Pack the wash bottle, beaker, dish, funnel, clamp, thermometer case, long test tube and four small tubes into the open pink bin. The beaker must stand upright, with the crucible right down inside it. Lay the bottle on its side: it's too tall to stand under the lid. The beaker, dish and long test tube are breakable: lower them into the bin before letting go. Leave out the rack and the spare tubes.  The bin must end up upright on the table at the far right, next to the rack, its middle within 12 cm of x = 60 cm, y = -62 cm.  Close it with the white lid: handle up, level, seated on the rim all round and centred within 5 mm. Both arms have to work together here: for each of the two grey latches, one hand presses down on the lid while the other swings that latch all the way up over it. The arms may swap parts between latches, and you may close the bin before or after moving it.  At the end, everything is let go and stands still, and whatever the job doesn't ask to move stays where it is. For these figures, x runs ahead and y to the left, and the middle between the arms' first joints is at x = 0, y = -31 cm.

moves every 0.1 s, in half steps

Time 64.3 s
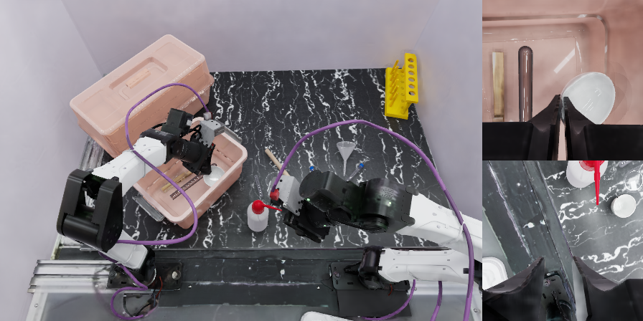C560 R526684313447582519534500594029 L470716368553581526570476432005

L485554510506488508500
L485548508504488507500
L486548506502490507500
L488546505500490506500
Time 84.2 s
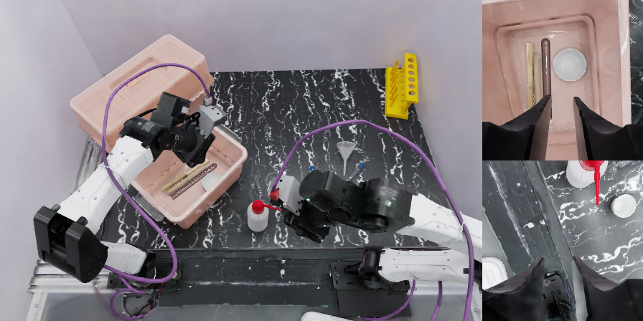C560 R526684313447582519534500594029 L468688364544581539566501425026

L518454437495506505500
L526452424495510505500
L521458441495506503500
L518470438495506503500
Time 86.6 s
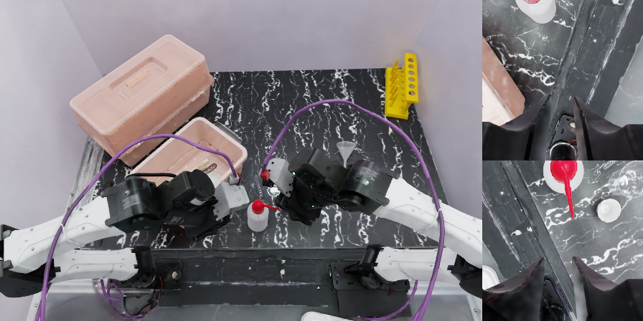C560 R523686325452585520540501592029 L480683313555581518534498406026

R466484567506500510500 L498508501498496506500
R466490569504498507500 L496504501
R467492572504498509500
R462494589504500507500
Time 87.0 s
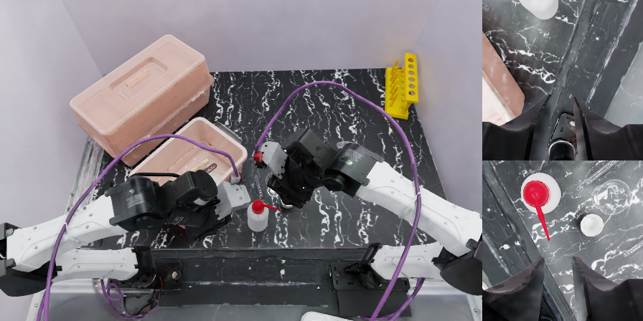C560 R520687335452585521543502590029 L479684313553583519536498407026

R469494572504500507500
R468496570506500508500
R469496574506500510500
R466498590506502510500
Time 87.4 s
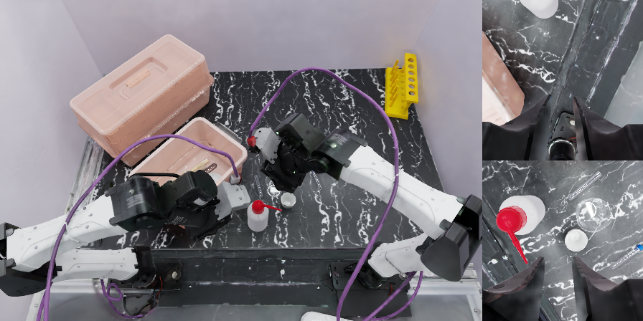C560 R516689346452585522545502589029 L479685313553583519536498407026

R470498577506502508500
R470502575506500508500
R470500575506500510500
R468500591506502510500
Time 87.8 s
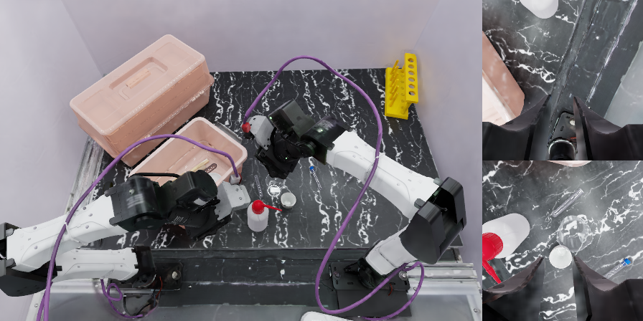C560 R513692357452585523547502588029 L479685313553583519536498407026

R474500578506502508500
R474504576506502508500
R474504576506500508500
R470506591507502510500
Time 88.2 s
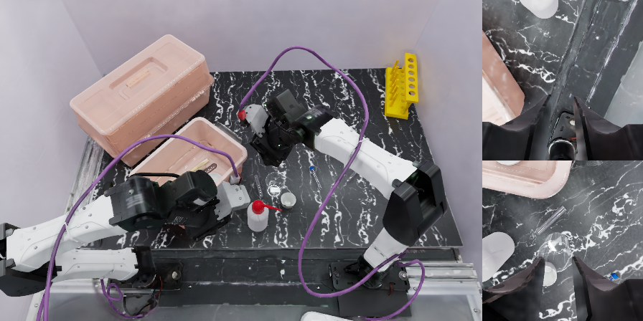C560 R510695368452584525549502587029 L479684313553583519536498407026

R476504576506502508500
R477510574506502508500
R474508576506502510500
R470508591507504510500
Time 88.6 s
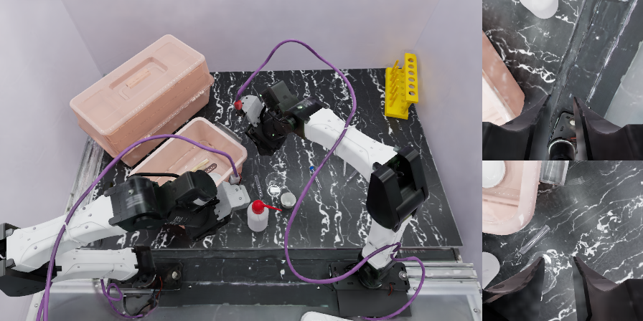C560 R507699378451583527552503586029 L479684313553583519536498407026

R478506577506504510500
R479512575506504508500
R475512574506504510500
R469514589507504510500
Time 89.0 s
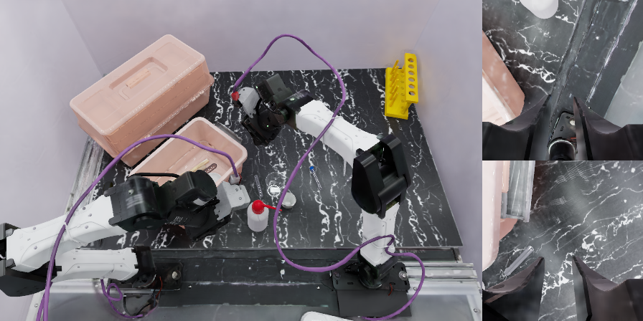C560 R504704389451582529554502584029 L479684313553583519536498407026

R475512574506504510500
R475518572506504510500
R472518571506506510500
R461520585507506510500
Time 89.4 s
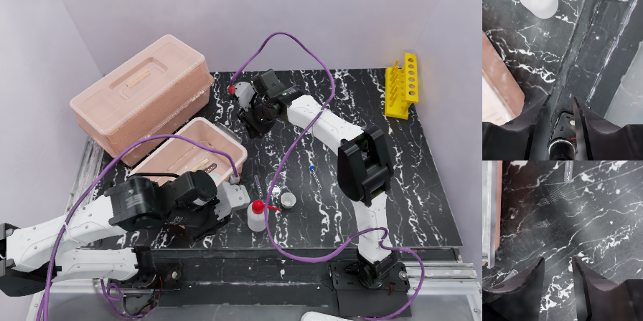C560 R500709399450581531556502583029 L479684313553583519536498407026

R468516570506506510500
R466524561506508508500
R464524552506510508500
R457520556508510509500
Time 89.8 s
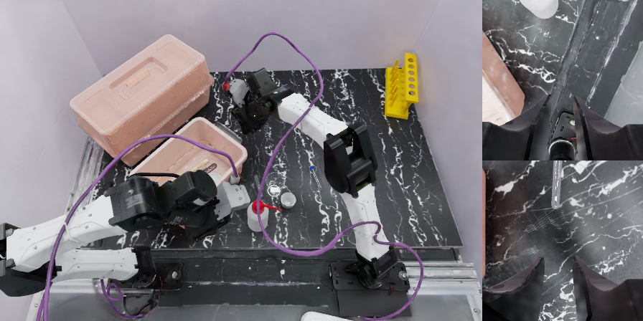C560 R495715407449579534558502582029 L479684313553583519535498406026

R456520554508510509500
R468512539505508505500
R470506525505506504500
R468500518505504504500
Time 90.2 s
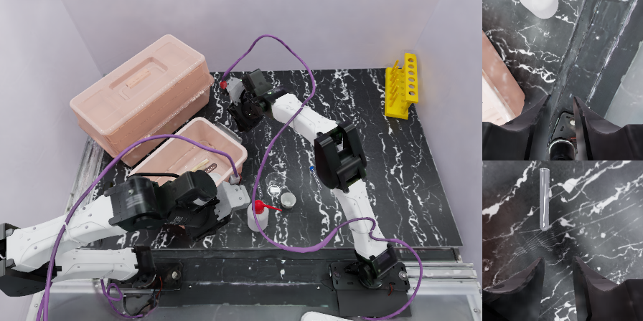C560 R492719413450578536561502580029 L479684313553583519535499406026

R465500513507504504500
R466504511505504504500
R470506510505504504500
R472506511503504503500
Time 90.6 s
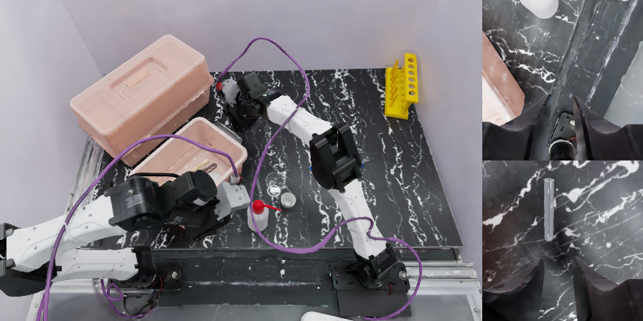C560 R488721413449578537561502579029 L479684313553583519535499406026

R473502513505504504500
R473500513505504504500
R474498509505502504500
R479494509505502504500
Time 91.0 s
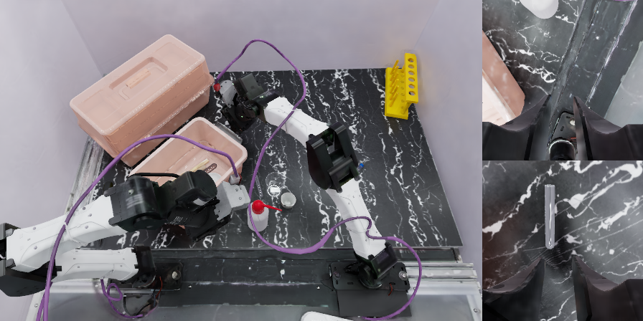C560 R487723414450578538562502579029 L479684313553583519535499406026

R483492508
R485490508
R487490509
R487490509
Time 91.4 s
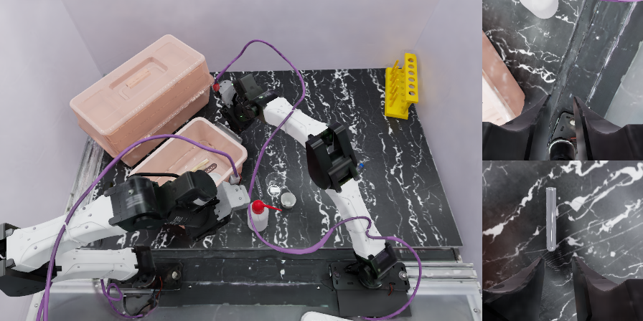C560 R486723414449577538562502579029 L479684313553583519535499406026

R488492507
R491494504
R496498501
hold
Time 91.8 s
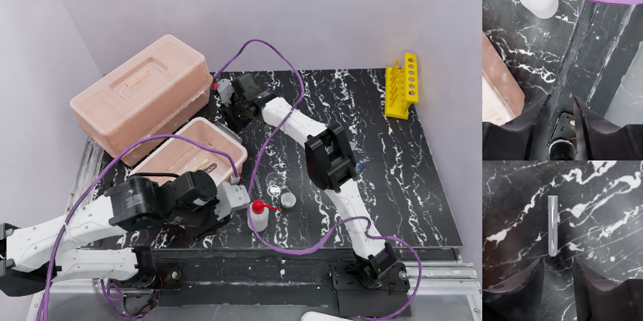C560 R484722415449576539562501578029 L479684313553583519535499406026

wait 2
R499506502
R497510503
R495516505
R492518506
